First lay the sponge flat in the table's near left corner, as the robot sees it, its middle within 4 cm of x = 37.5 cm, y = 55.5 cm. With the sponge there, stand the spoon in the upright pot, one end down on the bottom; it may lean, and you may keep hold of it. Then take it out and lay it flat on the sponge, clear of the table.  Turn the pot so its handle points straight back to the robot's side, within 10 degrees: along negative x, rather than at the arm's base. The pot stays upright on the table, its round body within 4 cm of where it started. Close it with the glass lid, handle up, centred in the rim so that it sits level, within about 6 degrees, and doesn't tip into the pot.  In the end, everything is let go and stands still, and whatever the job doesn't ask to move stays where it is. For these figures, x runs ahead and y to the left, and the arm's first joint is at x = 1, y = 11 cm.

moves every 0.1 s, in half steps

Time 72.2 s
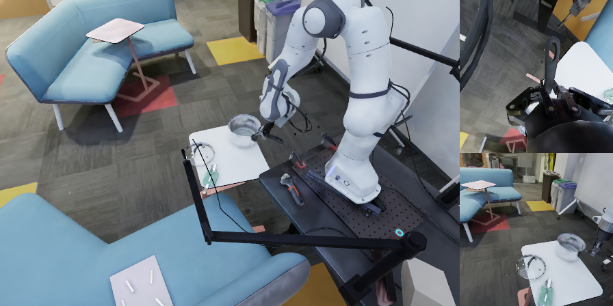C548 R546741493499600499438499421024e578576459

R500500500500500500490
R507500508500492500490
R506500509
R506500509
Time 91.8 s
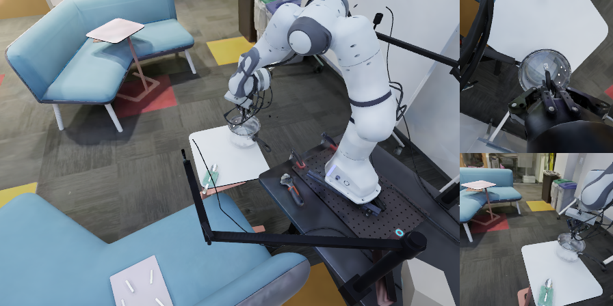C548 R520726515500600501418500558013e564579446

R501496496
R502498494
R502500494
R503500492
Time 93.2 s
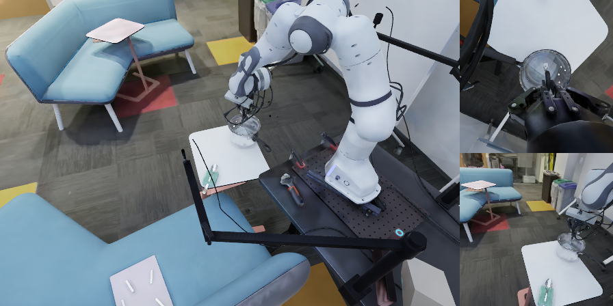C548 R520726515500600500418500558014e565578446

R498500499500500500540
R501502498498500499532
R504486498498500499523
R504466498498500499514
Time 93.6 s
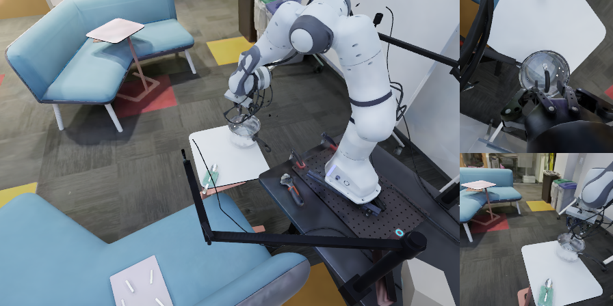C548 R519725515499600500418500558053e566577445

R504428501500500500505
R504398501
R506398499
R508412496
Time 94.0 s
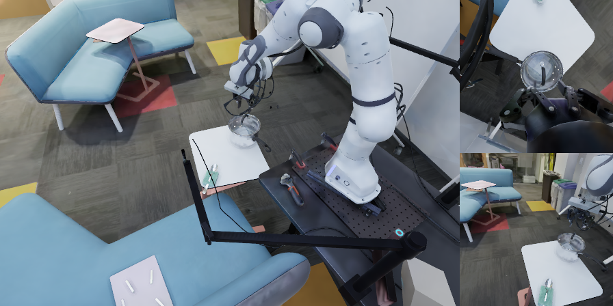C548 R519712515498600499417499556056e571571442

R509448494
R511478495502504494500
R511498498502504494500
R509506501503504492500
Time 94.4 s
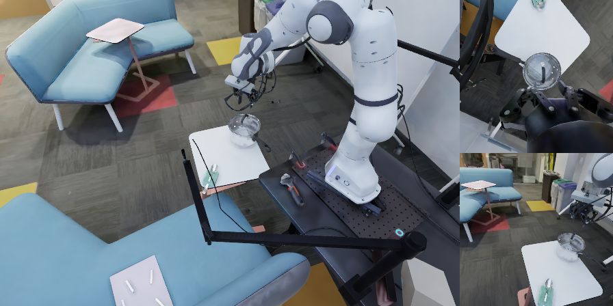C548 R519707514497600498417499556056e575568440

R506506505504504495500
R504504508504504495500
R502504507504504495500
R500504507
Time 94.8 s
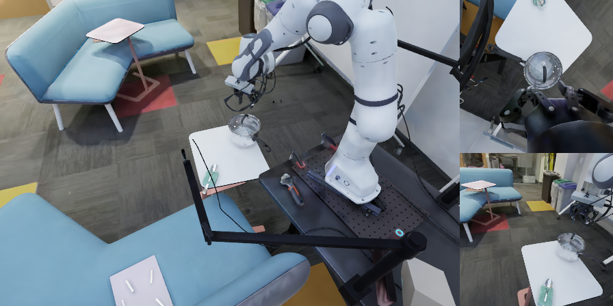C548 R520707514499600499418500557056e575568440

R498504506
R496504505
R498504506
R498504506
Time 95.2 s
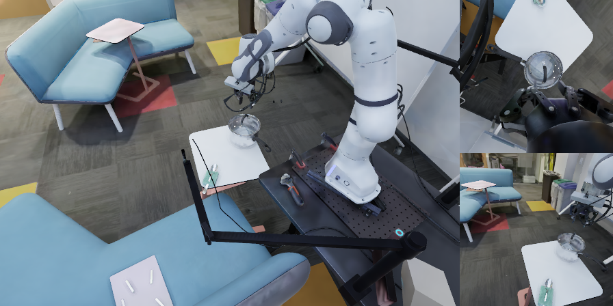C548 R520707514500600499419500558056e574568440

R496502505
R496502505
R495500504
R498500503
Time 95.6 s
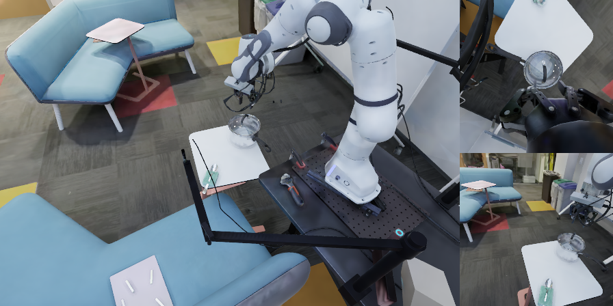C548 R520707515500600500419500558056e574568440

hold
hold
hold
hold
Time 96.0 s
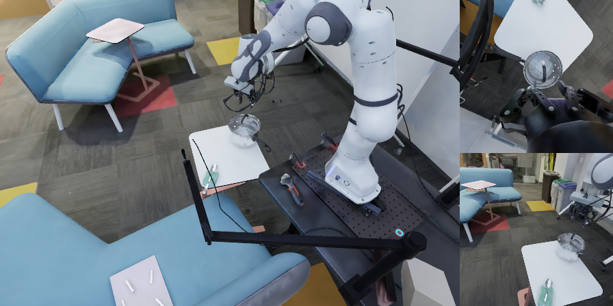C548 R520707515500600500419500558056e574568440

hold
hold
hold
hold
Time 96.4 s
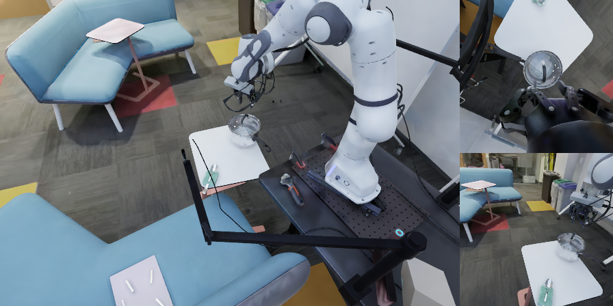C548 R520707515500600500419500558056e574568440

hold
hold
hold
hold
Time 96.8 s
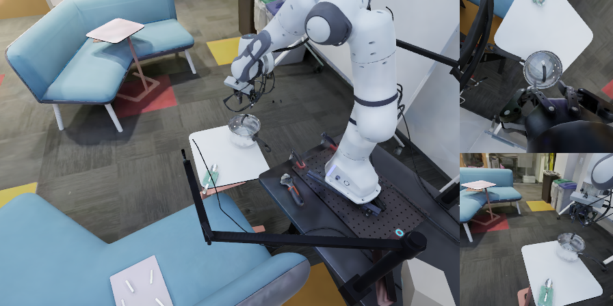C548 R520707515500600500419500558056e574568440

done
